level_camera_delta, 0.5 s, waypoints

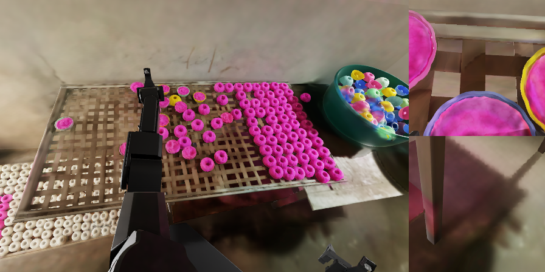R 594 698 -46, 61 51 61, 77 -18 -62, 99. L -167 653 601, -17 71 69, 97 0 24, 64. Base. Camera 681, 11 85 51, 99 -13 0

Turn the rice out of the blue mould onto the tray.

R500500500500500500500 L497495502501497500505 B500500500
